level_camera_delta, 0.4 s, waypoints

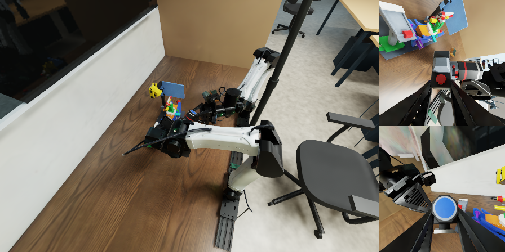R 16 527 471, -95 -9 -30, -32 22 92, 38. L -16 549 414, 15 54 83, 52 -76 40, 33. Camera 782, 0 79 62, 100 0 0

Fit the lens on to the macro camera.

R500500500500500500516 L500500500500500500486
